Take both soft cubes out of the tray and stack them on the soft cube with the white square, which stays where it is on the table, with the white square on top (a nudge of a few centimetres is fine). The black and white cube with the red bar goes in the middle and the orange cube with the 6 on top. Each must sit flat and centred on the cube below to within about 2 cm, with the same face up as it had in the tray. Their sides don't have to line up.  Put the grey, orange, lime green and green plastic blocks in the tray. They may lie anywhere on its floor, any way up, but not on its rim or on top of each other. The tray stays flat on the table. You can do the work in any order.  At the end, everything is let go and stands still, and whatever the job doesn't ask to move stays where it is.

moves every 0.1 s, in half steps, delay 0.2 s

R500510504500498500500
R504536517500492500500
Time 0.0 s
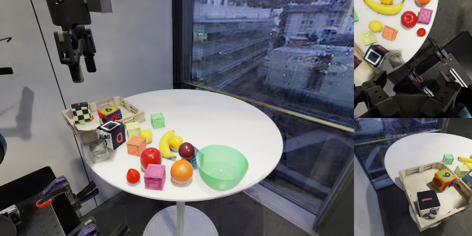C529 R443533362501600499507499400085

R507574533500484500500
R501612548499476502500
R489640556499472502500
R474658558500468504500
R458666555501466503500
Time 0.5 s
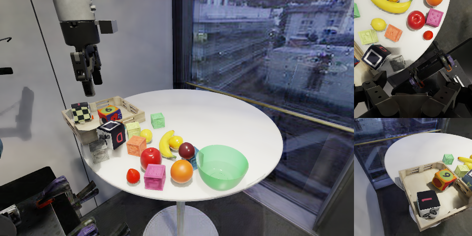C529 R444546368502600499518499402085

R444664547499464504500
R433650535499468502500
R432628521499472504500
R441598510499478502500
R458564503499484502500
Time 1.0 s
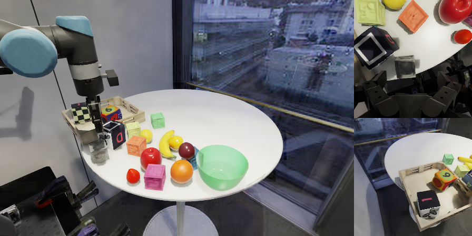C529 R433583380501600501544500410085

R477532498499494502500
R491512496
R495506496
R494506498
R496504499
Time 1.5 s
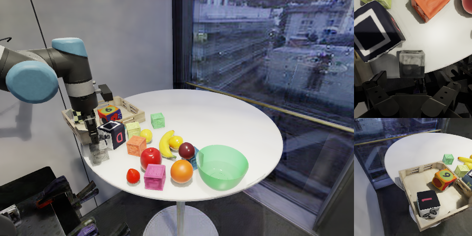C529 R428590381500600500549500413085

R496504499
R497504497
R497502497
R498502499
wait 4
R499508497500500500487
R497518497500502500487
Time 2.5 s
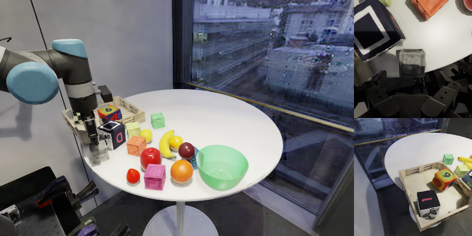C529 R428591380500600500549500413085

R497526497500502500488
R496528499
R498530499
R498532499
R499532497
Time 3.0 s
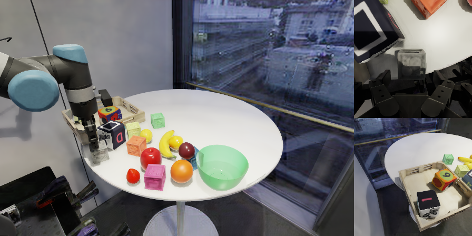C529 R427595380500600500549500413072

R499530497
R498530499
R498530499
R498528499
R499524497
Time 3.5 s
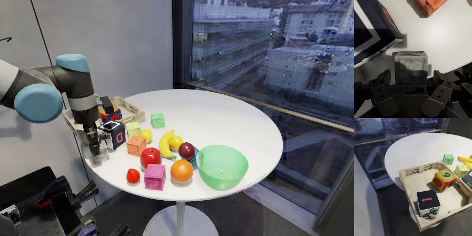C529 R427601380500600500549500413072

R498518499
R496512499
R498506499500502500460
R499504497500502500460
R499500497500500500460
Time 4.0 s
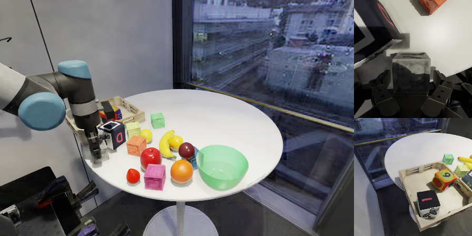C529 R427605380500600500548500412071

R498500499500500500460
R498498499499500502460
R498496499499500502460
R499486497499500502460
R500476500
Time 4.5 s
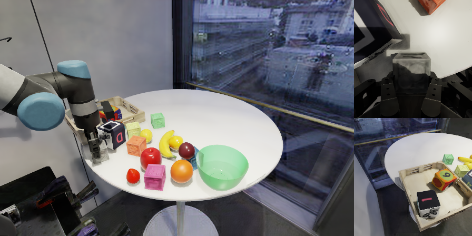C529 R427605380500600500548500412045

R502470501
R502468501
R502468501
R504468501
R503468503
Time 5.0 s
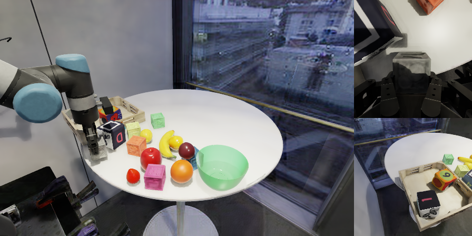C529 R427600380499600500548500412045

R503468503
R501468503
R502468501
R502468501
R504466501
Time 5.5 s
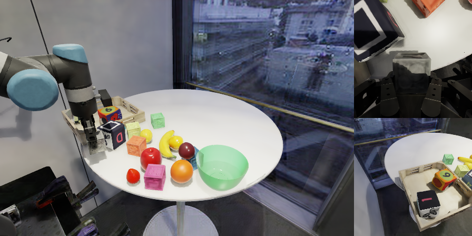C529 R427594380499600500548500412045

R503466503
R501466503
R502468501
R502468501
R504468501
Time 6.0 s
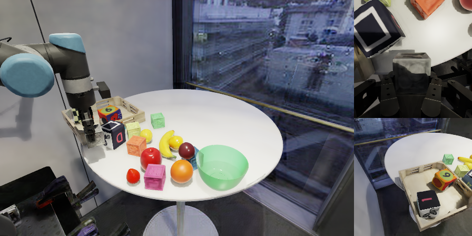C529 R427587380499600500548500412045

R501468503
R501478503
R501488503
R502496501
R502496501
